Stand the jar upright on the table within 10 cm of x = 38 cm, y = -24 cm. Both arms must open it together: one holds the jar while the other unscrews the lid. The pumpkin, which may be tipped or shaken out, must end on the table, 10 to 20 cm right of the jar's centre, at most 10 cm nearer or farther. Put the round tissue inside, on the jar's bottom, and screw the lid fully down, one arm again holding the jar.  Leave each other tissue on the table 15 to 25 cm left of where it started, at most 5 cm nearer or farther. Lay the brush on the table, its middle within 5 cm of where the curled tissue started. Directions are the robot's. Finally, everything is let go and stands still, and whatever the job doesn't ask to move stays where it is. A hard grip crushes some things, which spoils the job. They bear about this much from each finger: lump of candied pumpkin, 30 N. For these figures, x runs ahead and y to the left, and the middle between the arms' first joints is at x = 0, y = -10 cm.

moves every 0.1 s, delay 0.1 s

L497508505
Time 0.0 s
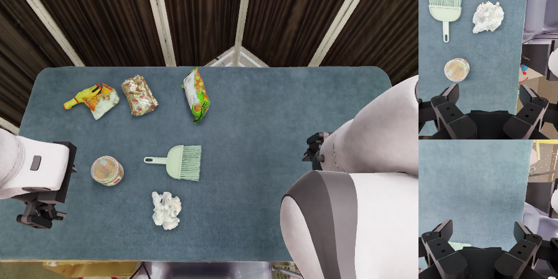C568 R553627276501600504500504400085e554546155 L429631272501600497500497400085e429545156

L494516510
L487534521500502500500
L482545529501503500500
L480551533
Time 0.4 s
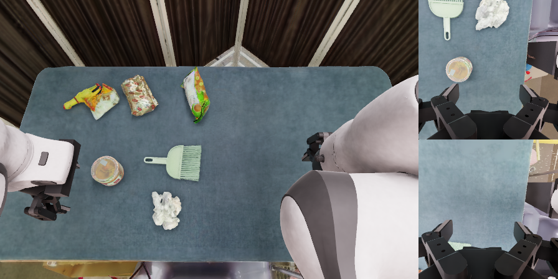C568 R553627276501600504500504400085e554546155 L425643279501600498498498400085e428542167

L481550532501502501500
L481547532501503501500
L481547533
L480548532501502500500
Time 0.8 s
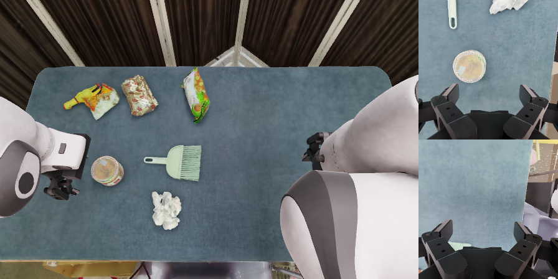C568 R553627276501600504500504400085e554546155 L417664292500600499495499400085e427538193

L482548532
L488542522501502500500
L492537514
L498523505
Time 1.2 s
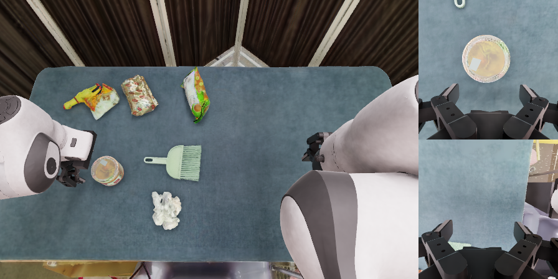C568 R553627276501600504500504400085e554546155 L411683301500600500492500400085e426541215

L500515503
L500505502
L500502501
hold
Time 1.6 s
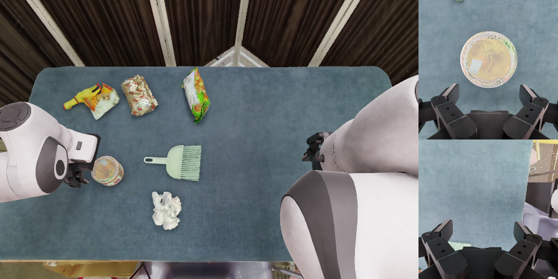C568 R553627276501600504500504400085e554546155 L411687302500600500492500400085e426543220

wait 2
L501506501
L501511501
L505516501
L508516501
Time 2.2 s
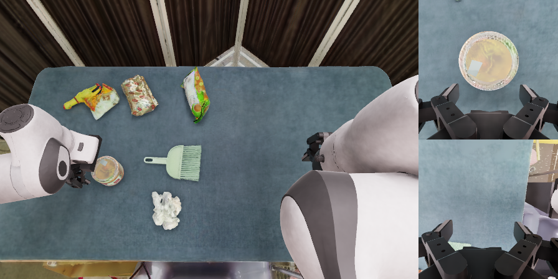C568 R553627276501600504500504400085e554546155 L412690301500600500492500400085e426544222

L515509501
L519503500
L519499499
L514499498
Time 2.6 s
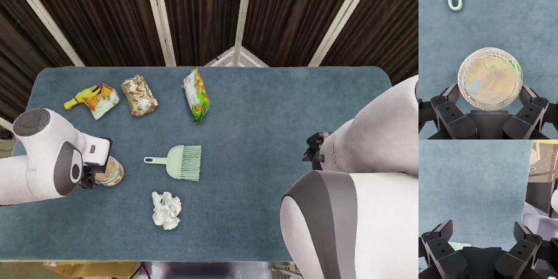C568 R553627276501600504500504400085e554546155 L419693302500600500492500400085e427545225

L508499499
L505499499
L503500499
hold
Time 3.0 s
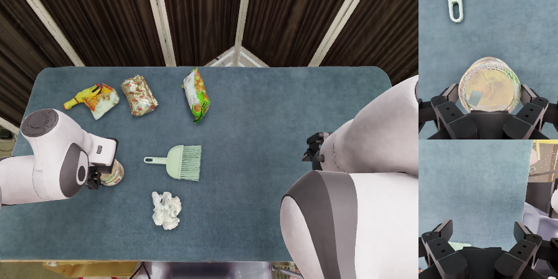C568 R553627276501600504500504400085e554546155 L421693301500600500492500400085e428545224

hold
hold
hold
R499504502499499505500 L500500500500500500460
R499508505498499510500 L500499500500500500460
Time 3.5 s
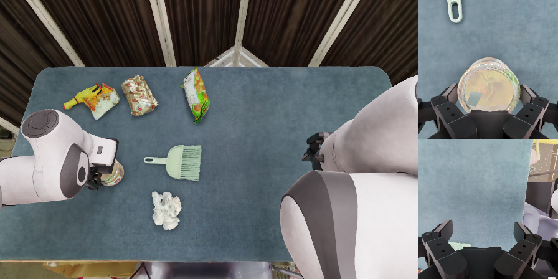C568 R553627276499600504501504400085e555545157 L421693301500600500492500400082e428545224

R499515511497497519500 L500500500500500500460
R497519516496496525500 L500501500500500500460
R496521517495496528500 L500492501500500500460
R496521517495496527500 L500483501
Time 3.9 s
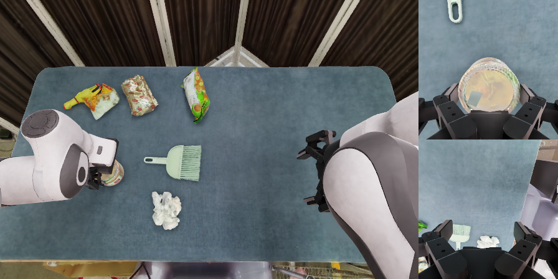C568 R552635281466594498505499400085e560542168 L421692301500600500492500400081e428544222

R494520516495496527500 L500464500
R495519517496496528500 L500453499
R494519517496496528500 L508454498499501500490
R493519517495496528500 L517462498499502500490
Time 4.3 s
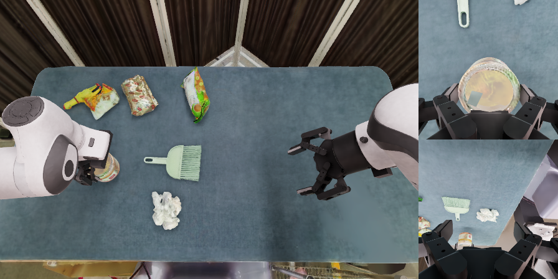C568 R550643286432572490511496401085e563540194 L422676301500600500491500400081e428540211

R490519518495495528500 L535473498500504500490
R491520519496495527500 L545478497500505500490
R489520518496496527500 L557486495500507500490
R489518517495496528500 L563490496500508500490
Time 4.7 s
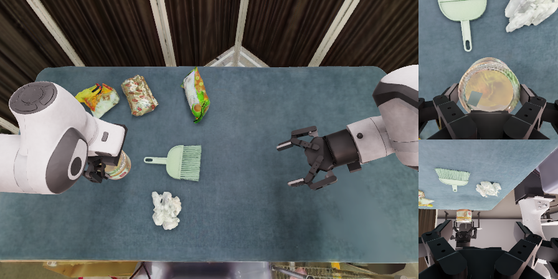C568 R545652293410539481519496402085e561548227 L440667300500600500483500401081e430539203

R489518517495496528500 L567492497500507500490
R489519518496496527500 L566491497499507500490
R487517514497497522500 L565491498499507500490
R486514510497497518500 L565491498499508499490
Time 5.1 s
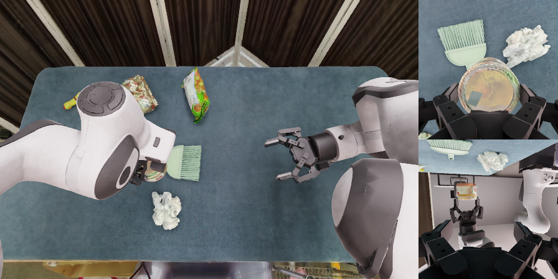C568 R540660298403500475525498403085e563566253 L469664298500600500471500404081e435539203

R483511504498498511500 L566491498500508499490
R482510501499499506500 L565491498499507500490
R483507497 L564492498499507500490
R485505497 L563492499499507500490
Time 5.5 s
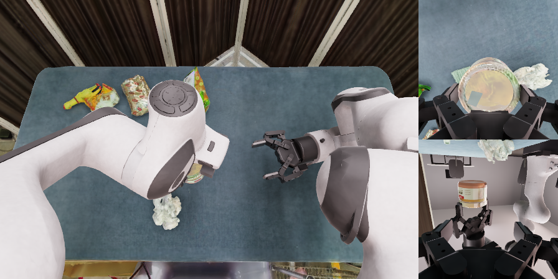C568 R532664299404489473527499404085e564575260 L497661296500600500460500408081e440540208

R489504497 L552493499500506500490
R493503498 L541494499500505501490
R498501499 L526495500500503501490
L517496501500502500490
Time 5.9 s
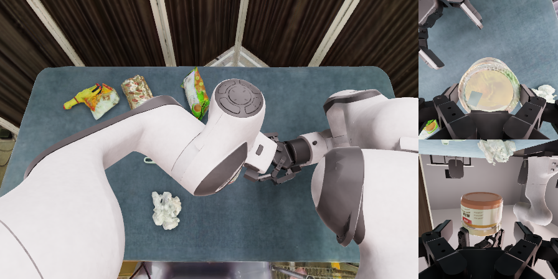C568 R529666298404489473527499404085e562575260 L516659295500600500453500412081e445543213

L505498501
hold
hold
hold
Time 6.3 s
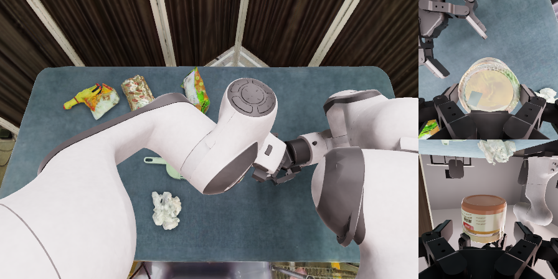C568 R529666298404489473527500404085e562575259 L517658295500600500452500412081e446543214

L500498501
hold
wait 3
R493500499
R487500497
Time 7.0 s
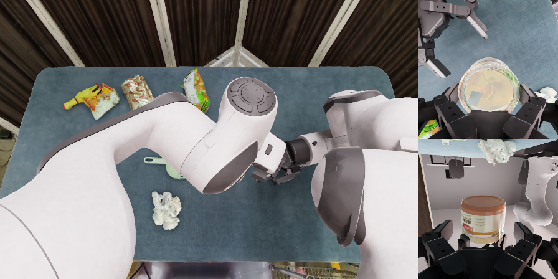C568 R529666298404489473527500404085e562574259 L517658295500600500452500412081e446543214

R478501494
R474501493
R476500493
R479500494
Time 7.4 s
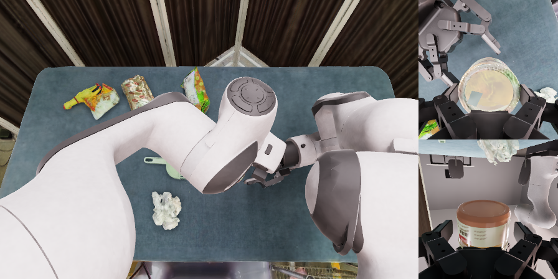C568 R519666295404489473527500404085e559572258 L517658295500600500452500412081e446543214

R485500496
R487500496
R491500497
R494500499
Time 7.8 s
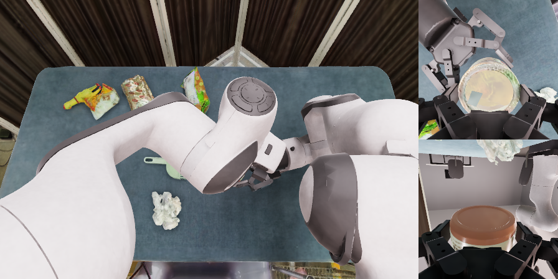C568 R513666293404489473527500404085e556570257 L517658295500600500452500412081e446543214

hold
hold
R500500500500500500460
R500500500500500500460
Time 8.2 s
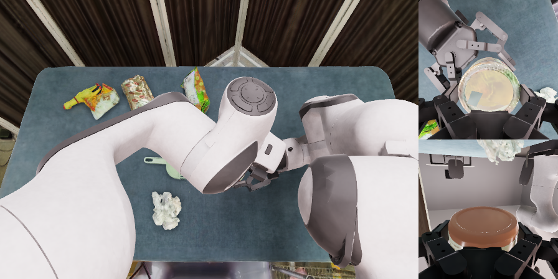C568 R513666294404489473527500404081e556570257 L517658295500600500452500412081e446543214

R500500500500500500460
R500500500500500500460
R500500500500500500460
hold
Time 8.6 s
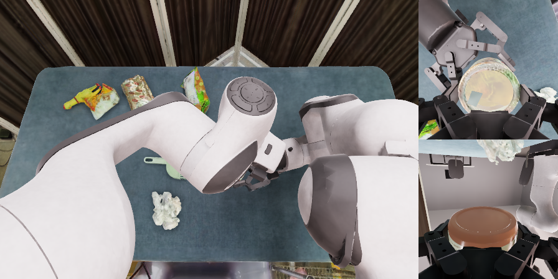C568 R513666294404489473527500404081e556570257 L517658295500600500452500412081e446543214

L501500500500494500490
L501500500500488500490
L501500500500474501490
L500500500500462501490
L500500500500455501490
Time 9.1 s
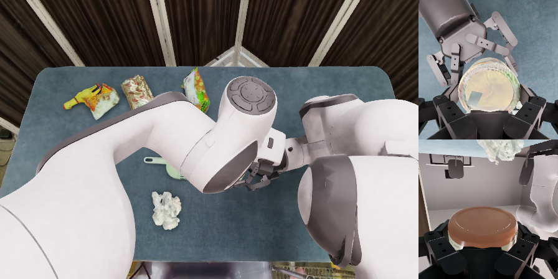C568 R512666293404489473527500404081e556570257 L517658295500600500488500401081e446543214

L501500500500451500490
L501500500500452500490
L500500500500453500490
L500500500500458501490
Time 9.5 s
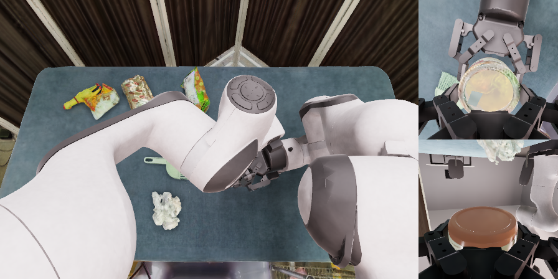C568 R513666294404489473527500404081e556570257 L517658295501600500558499419081e446543214

L500500500500465501490
L500500500500476501490
L500501500500484500490
L500498500500492500490
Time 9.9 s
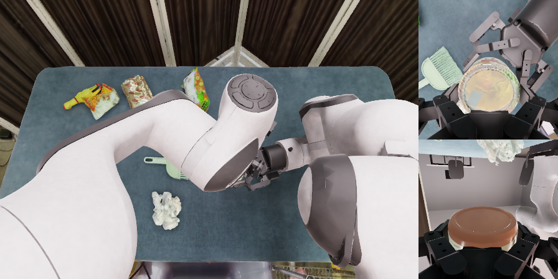C568 R513666294404490473527500404081e556570257 L517657295500600500585500448081e446543214

L500494499
L499488500
L498484501
R508504500491499497490 L482488513
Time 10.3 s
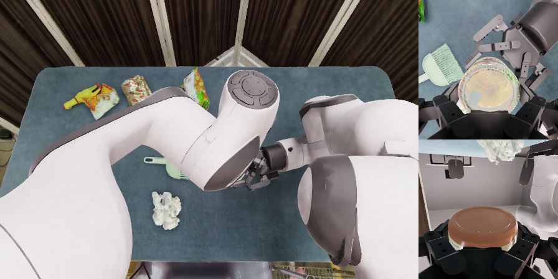C568 R512666294404489473527500404081e556571257 L517653296500600500586500449081e445542213

R517507500482499494490 L467493524
R534513500466498488490 L453508533500505500490
R544516500453497484490 L454518533500510500490
R548518502451497483490 L458533532500516500490
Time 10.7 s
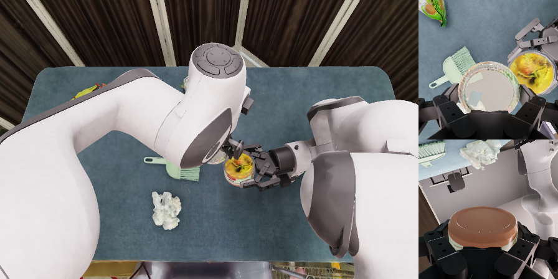C568 R524671293403493476524449417081e559574259 L500654308500600500582500443081e443543216

R546519501450497483490 L459541532500521500490
R544519501449496482490 L459543531500522500490
R543518501450497483490 L459542531501522500490
R534517502450498483490 L459540532501522500490
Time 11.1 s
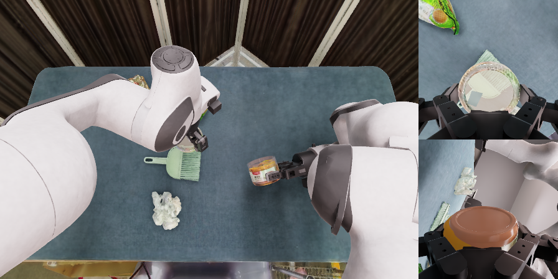C568 R543679293403499475506402480081e564582263 L483671321500600500560500420081e442548228

R525518501450499483490 L459541532500522500490
R512518501450499482490 L459542532500522500490
R505518502449500482490 L459541532500522500490
R499512507449502482490 L467541526500518500490
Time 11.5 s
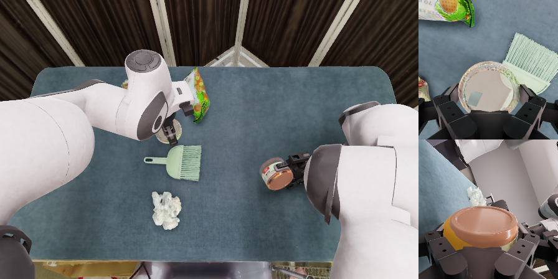C568 R550687293404504473482418554081e564588266 L466688334500600500530500405081e440557241

R497508510453503483490 L475541521500514500490
R499502509471502489490 L491524510500508500490
R497501511470502488490 L498518503
R496502512459503485490 L501517499
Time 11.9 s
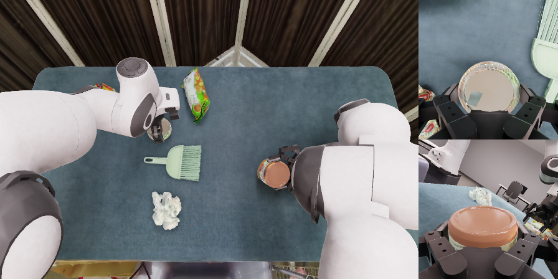C568 R548689296404508473472465589081e560591268 L459700339500600499518499402081e437565251

R496501512472503489490 L500517499
R499503504486501495490 L499513501
R504508494489502496490 L499504501
R505511490494501498490 L498502500
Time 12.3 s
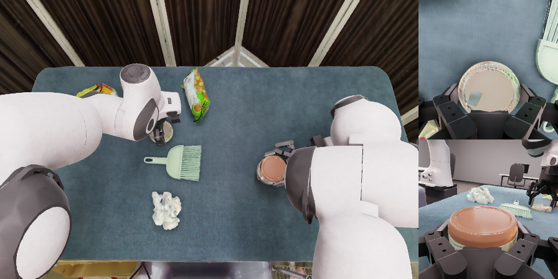C568 R548691299404510473473499596081e558592268 L460705339501600500518499402081e438567253

R504510489 L498504499
R504506488 L499502500500499501514
R505503486
R504489490
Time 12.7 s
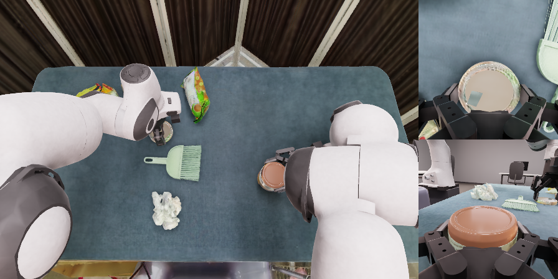C568 R549694294404510473473500596081e559591268 L460705339500600499519499402085e438567253

R502477494 L498501499
R501470498 L498495500
R501473498 L500488500
R500484497 L500469499
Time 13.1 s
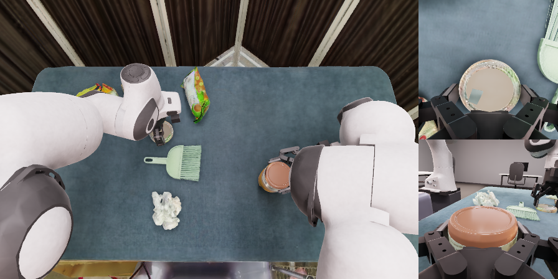C568 R549683293404510473473499596081e558585266 L459704340500600500518500402085e438565251

R500490497 L501455498
R500496498 L504453487500496499500
R501499498 L508462477500492499500
L515481456500484500500
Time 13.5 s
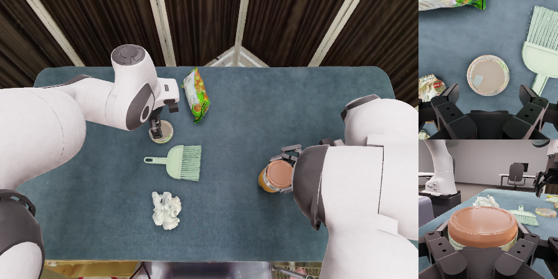C568 R549681293404510473473499596081e558582264 L460686336500600500524500403085e437556241

L521491444500478500500
L524497437501476500500
L522498438501475500500
L521497439500476500500
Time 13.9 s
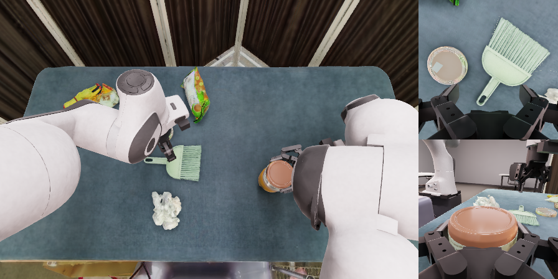C568 R549681293404510473473500596081e558582264 L469683311500600500557500418085e439547226

L521496441500477500500
L517497451501480500500
L514497460501484500500
L509499475501489499500
